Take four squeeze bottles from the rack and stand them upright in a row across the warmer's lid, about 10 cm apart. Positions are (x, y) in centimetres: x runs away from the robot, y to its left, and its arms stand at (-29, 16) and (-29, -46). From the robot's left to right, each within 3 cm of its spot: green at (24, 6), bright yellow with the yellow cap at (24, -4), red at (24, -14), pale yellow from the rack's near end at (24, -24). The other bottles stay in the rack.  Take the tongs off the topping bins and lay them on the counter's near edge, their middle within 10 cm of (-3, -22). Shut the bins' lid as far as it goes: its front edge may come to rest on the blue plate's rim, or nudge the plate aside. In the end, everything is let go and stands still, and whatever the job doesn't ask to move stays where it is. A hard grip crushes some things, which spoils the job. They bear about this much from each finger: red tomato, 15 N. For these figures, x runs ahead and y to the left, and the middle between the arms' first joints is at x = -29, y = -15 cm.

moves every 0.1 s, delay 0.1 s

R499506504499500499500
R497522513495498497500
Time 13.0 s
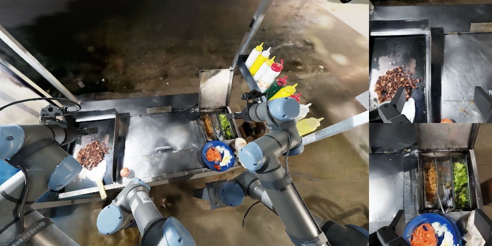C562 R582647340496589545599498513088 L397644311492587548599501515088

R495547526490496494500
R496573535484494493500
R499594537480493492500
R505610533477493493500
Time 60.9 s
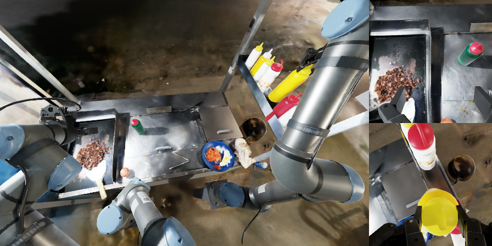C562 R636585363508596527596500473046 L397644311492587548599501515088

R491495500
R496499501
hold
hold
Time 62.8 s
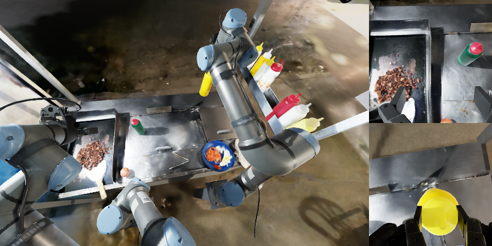C562 R549630405500596527600500501046 L397644311492587548599501515088

R385563485499490500490
R395562471500491499490
R389570456501490500490
R401561458500491500490
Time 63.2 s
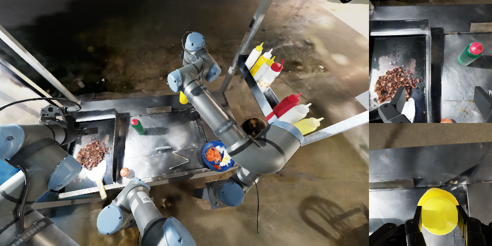C562 R499659395496596526599500516046 L397644311492587548599501515088

R419555453500492500490
R421557443500492500490
R430550447500493500490
R448541452501494500490
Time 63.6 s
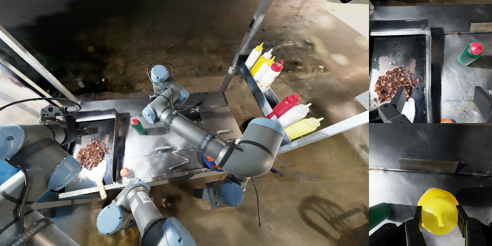C562 R472677379493596526597500525046 L397644311492587548599501515088

R455539453501494500490
R450544443500493500490
R472526466500496500490
R489512485
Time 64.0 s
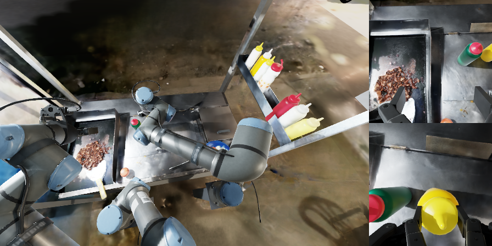C562 R456691361491596526595500532046 L397644311492587548599501515088

R497504496
hold
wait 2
R500506500
R500512500
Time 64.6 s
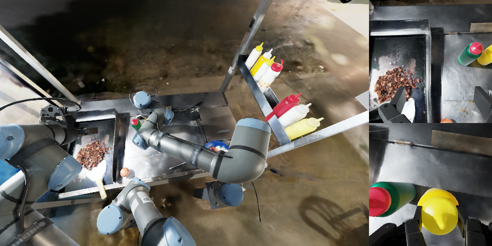C562 R454693359491596526594500533046 L397644311492587548599501515088

R500514500
R500512500
R500508500
R500507500
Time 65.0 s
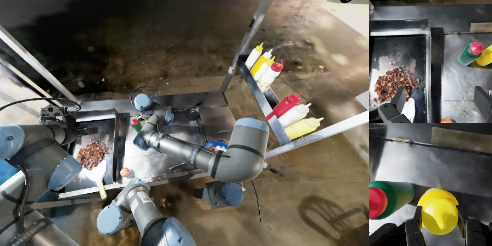C562 R454697359491596526594500533046 L397644311492587548599501515088

R500504500500500500524
R500502500500500500524
R500500500500500500524
R500500500500500500518
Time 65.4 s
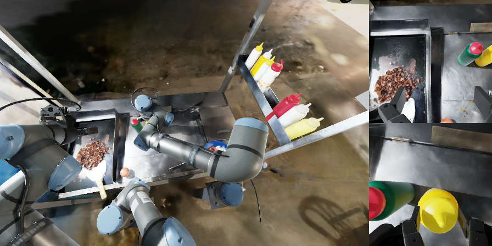C562 R454699359491596526594500533058 L397644311492587548599501515088

R500500500500500500506
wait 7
R500495500
R500489500
R500484500
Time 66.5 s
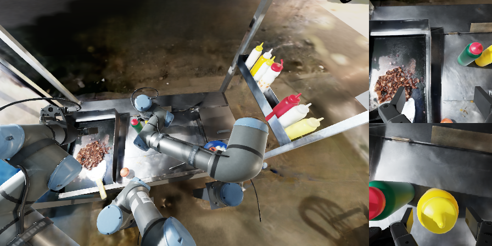C562 R454698359491596526594500533070 L397644311492587548599501515088

R500483500
R500483500
R500483500
R500483500
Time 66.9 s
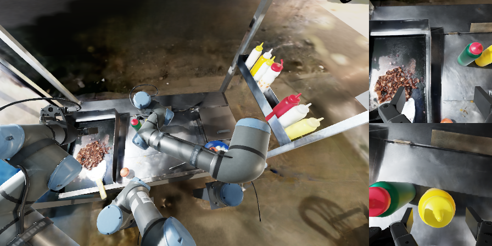C562 R454692359491596526594500533070 L397644311492587548599501515088

R500483500
R500483500
R499483500
R500489500
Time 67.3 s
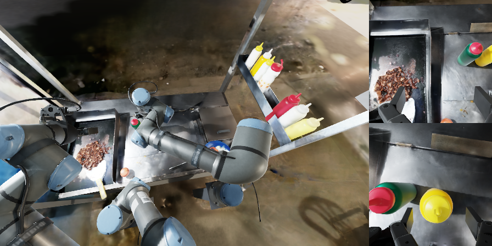C562 R454687359491596526594500533070 L397644311492587548599501515088

R500494500
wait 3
R504497504500501500500
R516490515500503500500
R535479533500506500500
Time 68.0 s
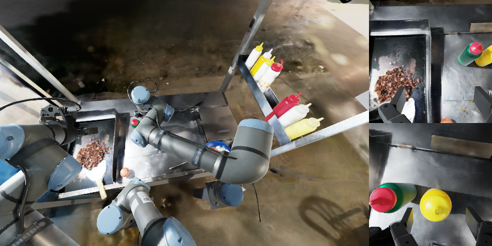C562 R455684360491596526594500533070 L397644311492587548599501515088

R556466549500508501500
R577456559501510501500
R598448564501512501500
R618441562501515500500
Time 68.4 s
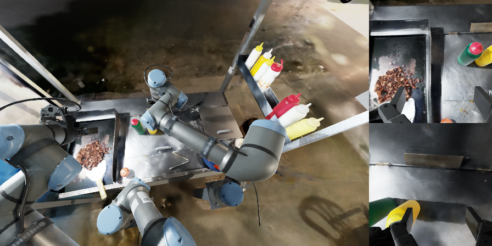C562 R477672378493596527597500523070 L397644311492587548599501515088

R636435557501516500500
R590457533501511500500
R599455524501511501500
R620448516501513501500
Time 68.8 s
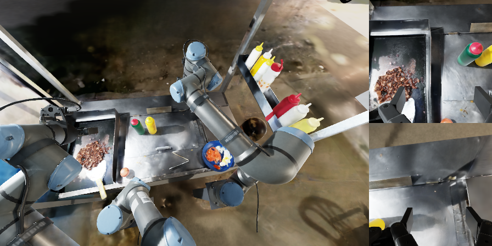C562 R518653395498596529600500506070 L397644311492587548599501515088

R608453513501512501500
R605454500501512500500
R621449487501513500500
R607455488501512500500
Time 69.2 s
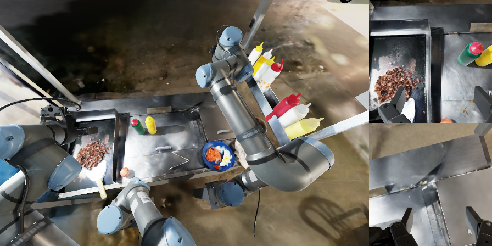C562 R558635398502595530599501490070 L397644311492587548599501515088

R599457475501511500500
R606454461501513499500
R593459465501511500500
R579464458501510500500
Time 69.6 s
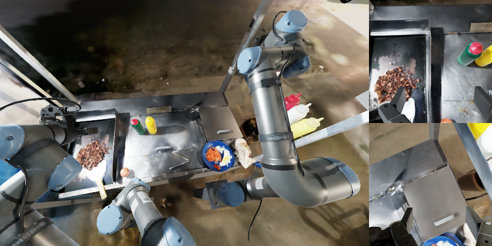C562 R605615385509595531596500472070 L397644311492587548599501515088

R580463448501511500500
R600452428502515499500
R578460431502512499500
R559468440501510499500
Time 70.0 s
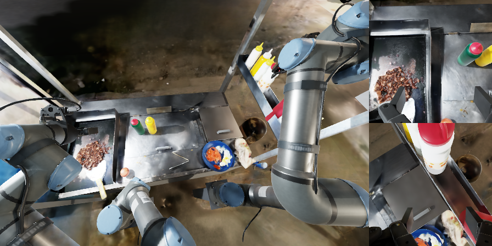C562 R633601364514594530591500458070 L397644311492587548599501515088

R541477453501507499500
R523486471500505499500
R509494487
R502498497
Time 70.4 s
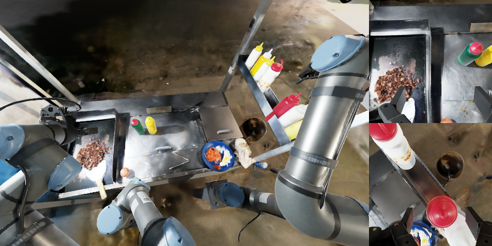C562 R644595351517594530588500452070 L397644311492587548599501515088

hold
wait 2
R501505499500497501500
R502510497500493501500
R502514496500491500500
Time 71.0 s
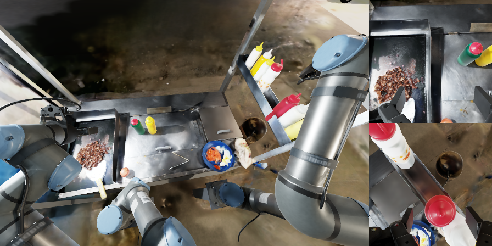C562 R644596351516594530589500454070 L397644311492587548599501515088

R501513496500491500500
R501513496500493500500
R501514497500494500500
R501514497
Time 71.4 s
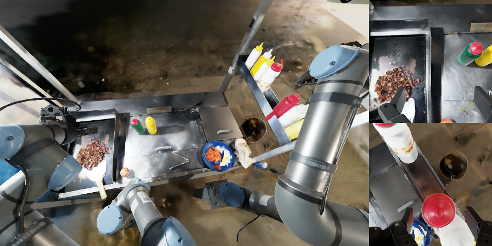C562 R645601349513594531593500463070 L397644311492587548599501515088

R500514498
R500514498
R500514499
R500514500
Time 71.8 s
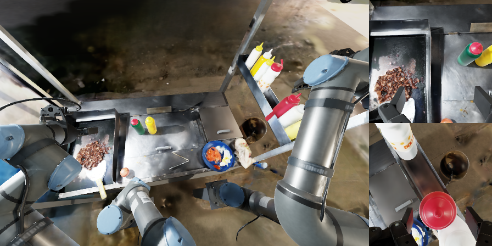C562 R645606349512594532594500465070 L397644311492587548599501515088

R500514500
R500514500
R500514500
R500513500
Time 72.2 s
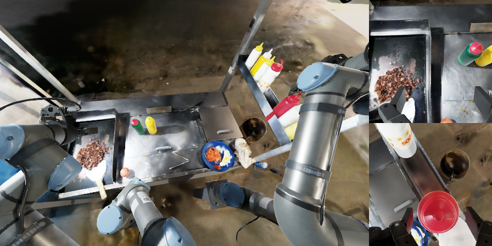C562 R645611349512594532594500465070 L397644311492587548599501515088

R500512500
R499507499501500500460
R499503500501500500460
R499500500500500500460
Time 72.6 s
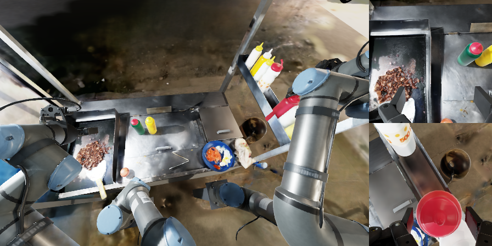C562 R645615349512594532594500465061 L397644311492587548599501515088

R500501500500500500460
R500501500500500500460
R500501500500500500460
R500501500499500500460
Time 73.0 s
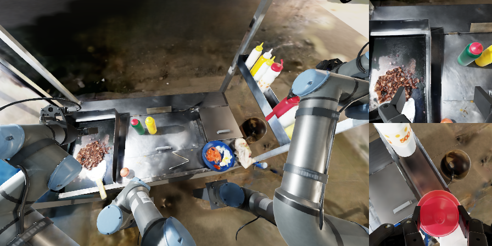C562 R645615349512594532594500465050 L397644311492587548599501515088

hold
hold
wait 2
R500494500
R500489500
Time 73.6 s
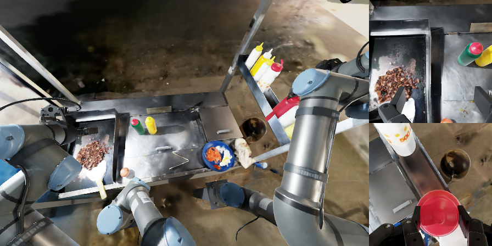C562 R645615348512594532594500465050 L397644311492587548599501515088

R500484501
R500483501
R500482501
R500483500
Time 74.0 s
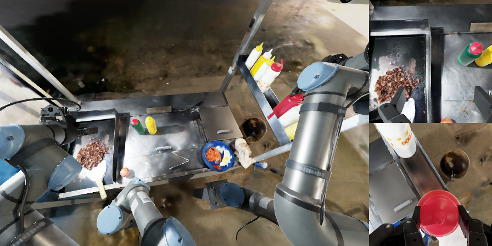C562 R645610349512594531594499465050 L397644311492587548599501515088

R499483500
R499483500
R500483501
R500483500
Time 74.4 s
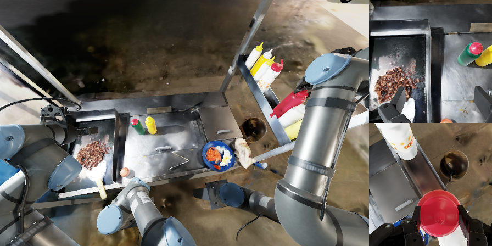C562 R645604349512594531594500465050 L397644311492587548599501515088

R500483500
R500483500
R500483501
R500483500
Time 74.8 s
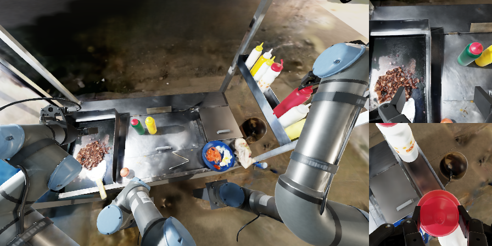C562 R645598349512594531594500465050 L397644311492587548599501515088

R498484500
R496484500
R492486499
R489487498
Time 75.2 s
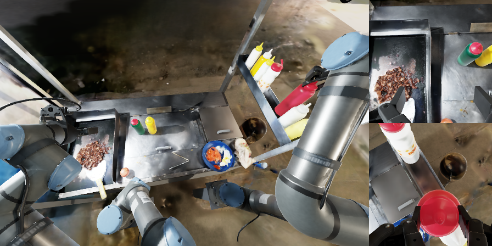C562 R644592348512594531594500465050 L397644311492587548599501515088

R487490498
R487489498
R487489497
R486489497
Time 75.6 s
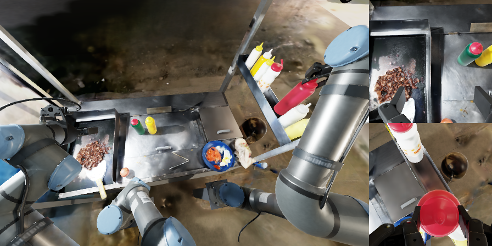C562 R640589348512594531594499465050 L397644311492587548599501515088

R486489497
R487490498
R487489497
R487490497
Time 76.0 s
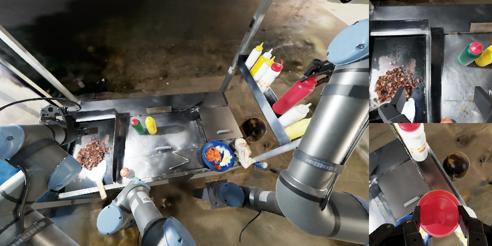C562 R635586347512594531594499465050 L397644311492587548599501515088

R491493498
R496496499
R500498500
R500498500
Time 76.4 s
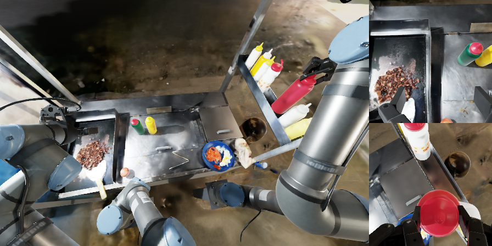C562 R632584347512594531594499465050 L397644311492587548599501515088

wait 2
R497502505
R486510521501498500490
R470524543500496501490
R449539564499493501490
R428554577499491501490
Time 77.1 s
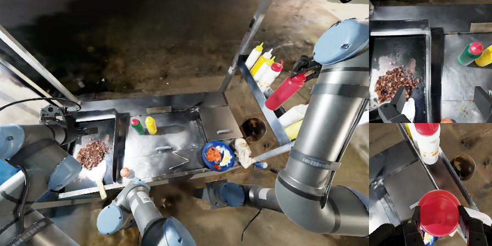C562 R625589356511594532595500468050 L397644311492587548599501515088

R404568581499490500490
R382579576499489500490
R418554545499493500490
R408560535499492500490
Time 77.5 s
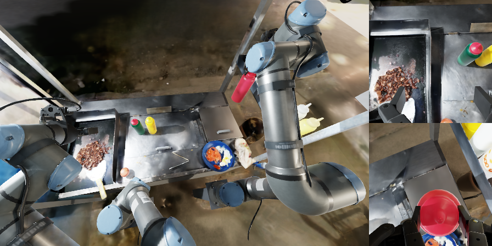C562 R586616386506595532598500482050 L397644311492587548599501515088

R387574528500490500490
R397565522500491500490
R399566506500491500490
R385577493500491499490
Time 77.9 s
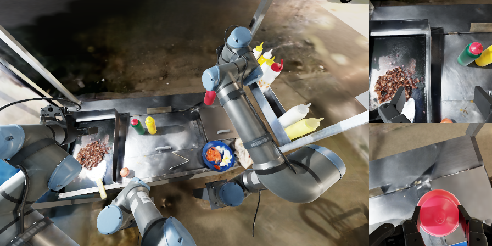C562 R555636394503594533600500491050 L397644311492587548599501515088

R398568491500491500490
R409564478500492500490
R407570465501491500490
R417561466500492500490
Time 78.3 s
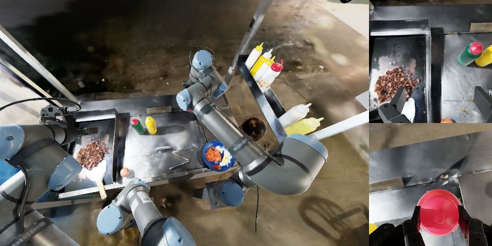C562 R518661389499594533600500502050 L397644311492587548599501515088

R433554463501494499490
R438554458501494500490
R425565444500492500490
R450548456500494500490
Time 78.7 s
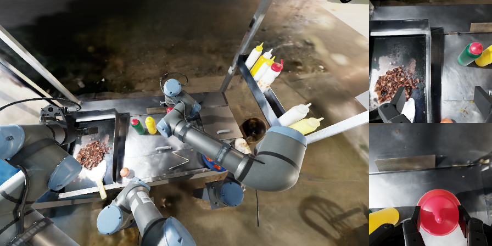C562 R486686370496594534599500513050 L397644311492587548599501515088

R471529471500496500490
R489513487
R498504497
hold
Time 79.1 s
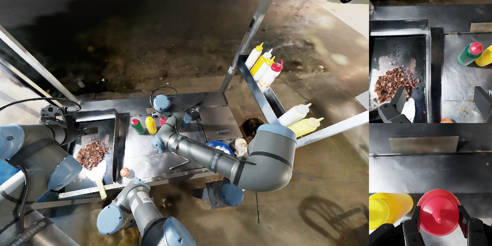C562 R479693363494594534599500516050 L397644311492587548599501515088

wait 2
R501507500
R501512500
R500514500
R500512500
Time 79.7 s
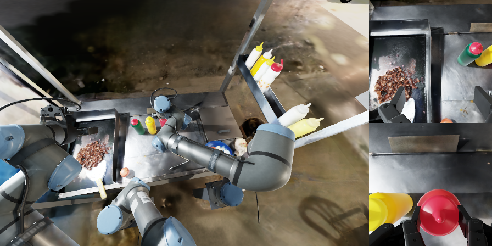C562 R479696363494594534599500516050 L397644311492587548599501515088

R500509500
R501507500
R500504500500500500514
R500502500500500500513
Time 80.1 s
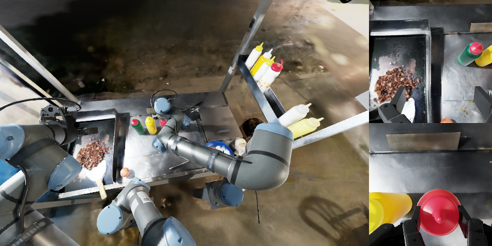C562 R479699363494594534599500516050 L397644311492587548599501515088

R500501500500500500513
R501501500500500499509
hold
hold
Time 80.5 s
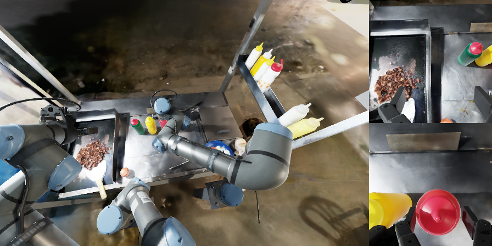C562 R479699363495594534599500516063 L397644311492587548599501515088

hold
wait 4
R500495500
R500489500
R500484500
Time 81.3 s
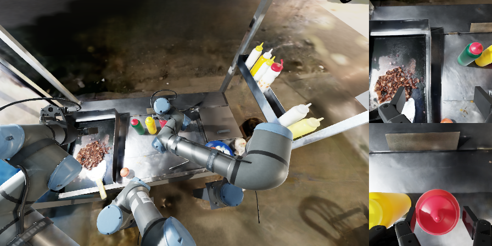C562 R479698363495594534599499516063 L397644311492587548599501515088

R500483500
R500484500
R500484500
R500484500
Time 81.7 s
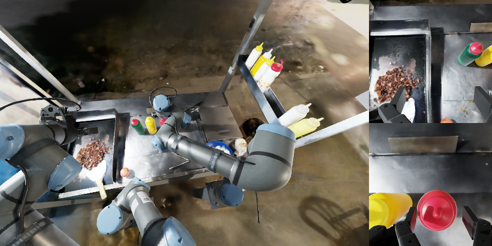C562 R479693363495594534599499516063 L397644311492587548599501515088

R500484500
R500484500
R500484500
R501489499
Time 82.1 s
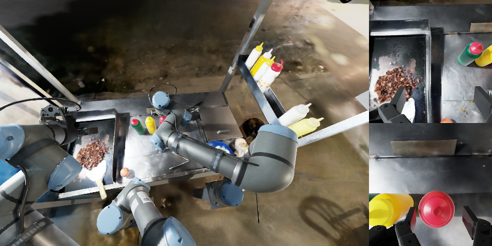C562 R479687364495594534599499516063 L397644311492587548599501515088

R501495499
hold
hold
hold
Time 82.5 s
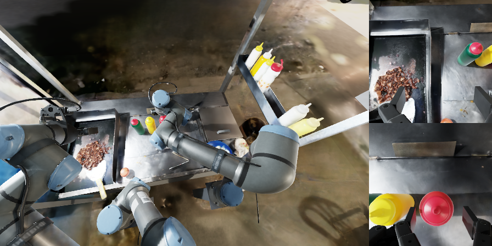C562 R479685363495594534599499516063 L397644311492587548599501515088

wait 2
R502498502
R508494508500500499500
R518488516499499497500
R529481525499499494500
R539476531498498492500
R550471536497498490500
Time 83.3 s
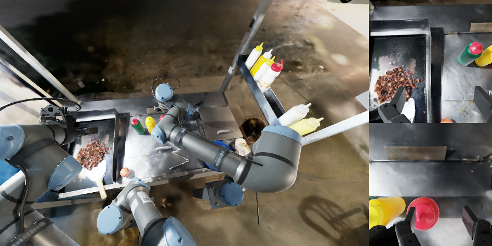C562 R486681369499595533598495517063 L397644311492587548599501515088

R562466538495498490500
R573460538494498489500
R584456536493498488500
R593452530492497488500
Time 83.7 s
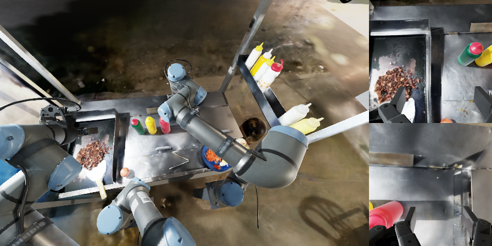C562 R510667383511596527596483521063 L397644311492587548599501515088

R602449523490497488500
R609446513488496489500
R615444503486496490500
R618444491485496491500
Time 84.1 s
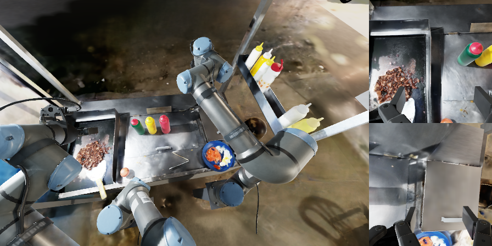C562 R548648390524596515592472528063 L397644311492587548599501515088

R618444478484496493500
R616444465483496494500
R611446453483497497500
R603449444483497498500
